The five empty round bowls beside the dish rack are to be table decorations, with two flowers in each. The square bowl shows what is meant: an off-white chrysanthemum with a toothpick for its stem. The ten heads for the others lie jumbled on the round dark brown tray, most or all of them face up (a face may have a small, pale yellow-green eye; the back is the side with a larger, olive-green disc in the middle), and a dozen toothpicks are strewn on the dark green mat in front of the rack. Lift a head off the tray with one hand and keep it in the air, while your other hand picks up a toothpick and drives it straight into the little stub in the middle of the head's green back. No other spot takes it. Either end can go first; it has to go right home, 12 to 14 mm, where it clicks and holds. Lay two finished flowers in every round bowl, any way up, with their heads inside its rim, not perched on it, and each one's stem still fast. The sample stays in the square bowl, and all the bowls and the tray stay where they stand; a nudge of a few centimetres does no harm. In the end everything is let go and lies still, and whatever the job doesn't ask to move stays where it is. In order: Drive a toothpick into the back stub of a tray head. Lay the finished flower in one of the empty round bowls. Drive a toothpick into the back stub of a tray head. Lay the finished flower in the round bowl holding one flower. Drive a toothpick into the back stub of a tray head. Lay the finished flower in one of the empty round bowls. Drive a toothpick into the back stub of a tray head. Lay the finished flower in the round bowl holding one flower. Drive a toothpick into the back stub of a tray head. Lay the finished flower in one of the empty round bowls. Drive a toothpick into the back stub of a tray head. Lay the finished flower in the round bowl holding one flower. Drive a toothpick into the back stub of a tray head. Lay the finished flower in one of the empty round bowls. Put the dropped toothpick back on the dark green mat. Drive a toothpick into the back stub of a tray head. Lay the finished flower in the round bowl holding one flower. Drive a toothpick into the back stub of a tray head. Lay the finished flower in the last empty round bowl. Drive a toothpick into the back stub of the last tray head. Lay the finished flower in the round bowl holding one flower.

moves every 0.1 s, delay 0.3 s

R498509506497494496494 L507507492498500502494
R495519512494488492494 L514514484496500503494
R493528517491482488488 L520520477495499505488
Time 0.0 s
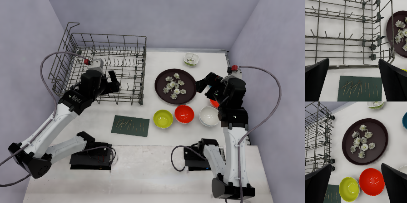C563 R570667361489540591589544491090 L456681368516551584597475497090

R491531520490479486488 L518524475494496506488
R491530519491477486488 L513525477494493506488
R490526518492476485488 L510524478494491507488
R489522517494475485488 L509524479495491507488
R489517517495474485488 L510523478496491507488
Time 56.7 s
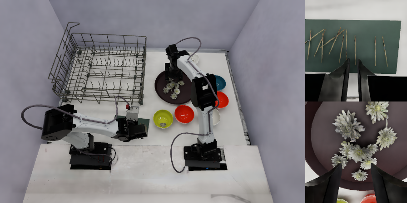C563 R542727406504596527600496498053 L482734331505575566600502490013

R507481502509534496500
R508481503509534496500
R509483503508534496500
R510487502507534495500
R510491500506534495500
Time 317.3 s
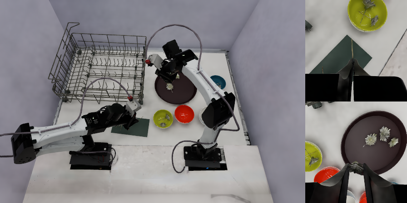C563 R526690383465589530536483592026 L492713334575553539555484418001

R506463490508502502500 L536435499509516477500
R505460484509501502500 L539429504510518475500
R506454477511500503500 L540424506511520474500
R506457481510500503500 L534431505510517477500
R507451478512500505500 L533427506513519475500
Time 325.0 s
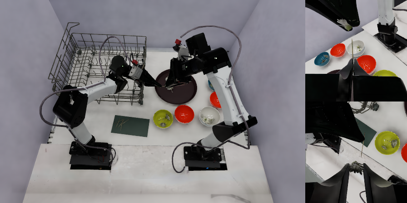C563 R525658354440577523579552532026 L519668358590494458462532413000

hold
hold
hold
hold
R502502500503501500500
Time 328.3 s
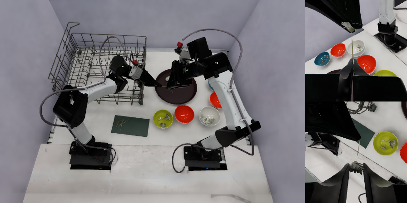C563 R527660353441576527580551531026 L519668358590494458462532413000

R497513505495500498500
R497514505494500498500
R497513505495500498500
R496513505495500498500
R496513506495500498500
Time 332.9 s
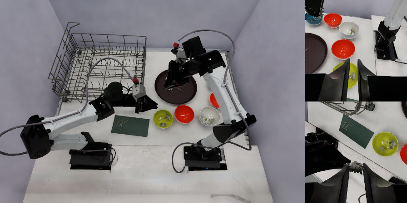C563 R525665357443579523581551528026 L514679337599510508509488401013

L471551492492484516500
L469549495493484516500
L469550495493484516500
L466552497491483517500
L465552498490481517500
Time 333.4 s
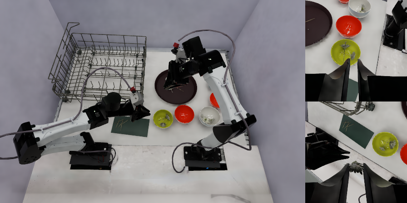C563 R525665357443579523581551528026 L505691334593526524529485405013

L471544499491484514500
L470543501489482514500
L469542503488480514500
L465545504486477515500
L462548503486476516500
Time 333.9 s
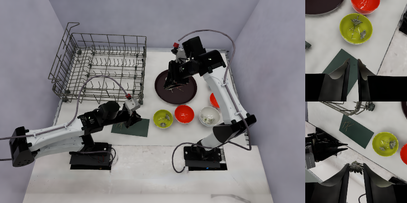C563 R525665357443579523581551528026 L495704333582542538548485413013

L458547502486475516500
L456545502487474516500
L452541501490473516500
L450538501492472517500
L450536500494473516500
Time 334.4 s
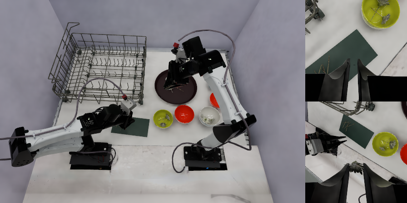C563 R525665357443579523581551528026 L484714335563559550570484430013

L452533500495476515500
L457531500496479514500
L465529500497483511500
L472528500498487509500
L477527500498490508500
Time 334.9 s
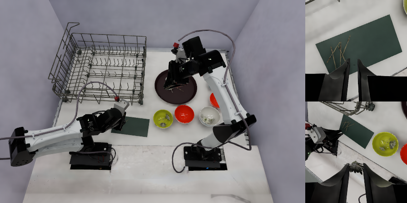C563 R525665357443579523581551528026 L470723336538571559588491454013

L481525499498492507500
L484522500499493506500
L485521500499493506500
L486520500499494505500
L487519501499494505500
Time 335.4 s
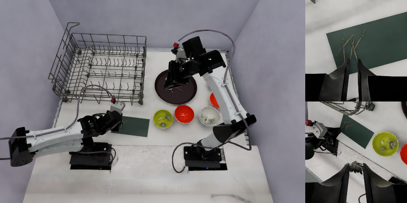C563 R525665357443579523581551528026 L464728335528574562593496464013

L489516501500495504500
L491513501500495503500
L492510502501495503500
L493510502500496503500
L493510501500496503500
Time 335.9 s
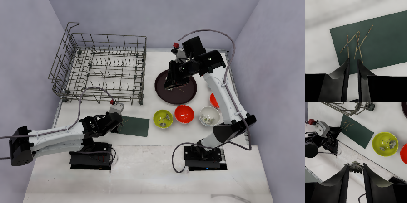C563 R525665357443579523581551528026 L462732335523575562594498466013

L493510501500497502500
L494508501500497502500
L496505501
L499501501
hold
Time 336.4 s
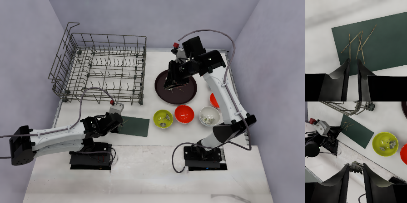C563 R525665357443579523581551528026 L460734335520576562595500469013

hold
hold
hold
L500504503
L499507506500501500500
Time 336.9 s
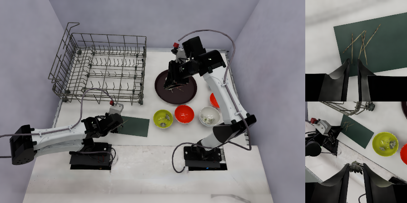C563 R525665357443579523581551528026 L460735335518576563596501471013

L499509507
L501509505500504500500
L505508502499506500500
L506508501499506500500
L506509500499506500500
L505509499499505499500
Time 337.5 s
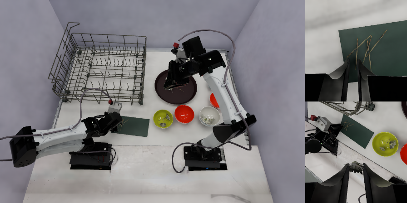C563 R525665357443579523581551528026 L458736338516575564597501474013

L505507498498505499500
L506504497498505499500
L504504496497505500500
L504504495497505500500
L503504494497505501500
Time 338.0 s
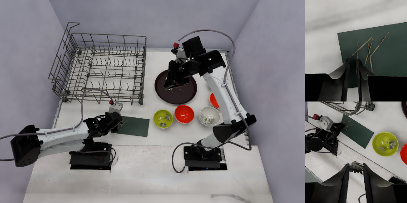C563 R525665357443579523581551528026 L458739339517574565596502474013

L503504494497505501500
L502504495498504501500
L502504495498504500500
L501504495498503500500
L499503496
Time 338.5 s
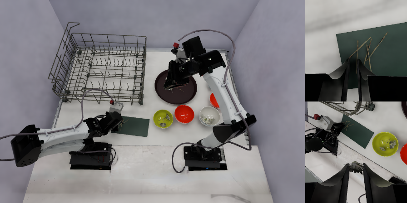C563 R525665357443579523581551528026 L459739339518574565596501472013

L499503497
L498501499
L498501499
L498501499
L498501498
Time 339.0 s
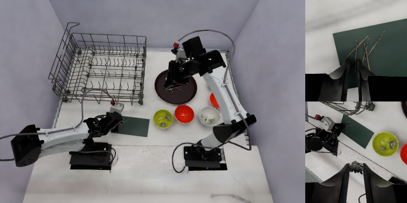C563 R525665357443579523581551528026 L460739339520575563595501469013

L498501499
L498501499
L498501499
L498501499
L498501499
L498501499
L498501499
L498501499
L498501499
L498501499
L498501499499499501487
L498501499499499501487
L498501499500499502493
L498501500
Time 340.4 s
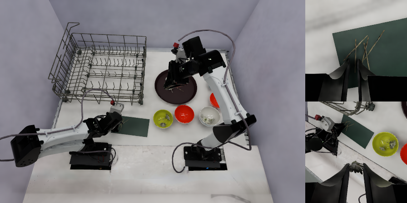C563 R525665357443579523581551528026 L460739339521575563595500469010

L498500501
L498499502
R501498499504497497500 L502486501501504500500
R502497497508493495500 L506474501501508499500
R503495496512490493500 L517465501503514495500
R505495496514489492500 L533458502505519489500
R507495496515489491500 L548455505507522484500
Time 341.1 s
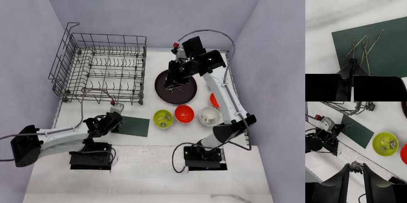C563 R525665356443579523581551529026 L459739338520576562595501468001

R509493496516489491500 L556455505508524481500
R509493497514492492500 L550461506507520483500
R509493498514492492500 L554457505509521480500
R509494498515492492500 L559451506511523477500
R508495499512493493500 L554452507511519478500
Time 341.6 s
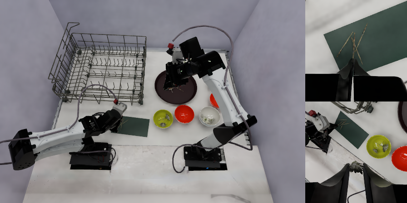C563 R524663355444579525579541546025 L464733335533577555587498451001

R508495499513492492500 L556447506513521477500
R508494499514492492500 L558441504514522475500
R507496500512494493500 L551446505513518477500
R507495500510496495500 L543451506512513480500
R508495501511496494500 L544448505513515479500
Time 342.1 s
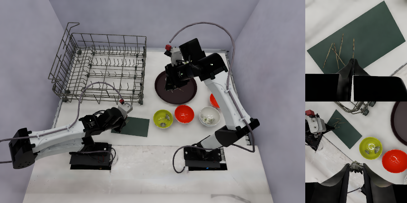C563 R525661353446579529576530558025 L474727334550572548576491435001

R508495500513493493500 L549441502514519477500
R506496501511494493500 L546442503513517478500
R506497502509496495500 L540446505512513479500
R507497502510496494500 L542442505512514478500
R506496501512494494500 L547437505513517475500
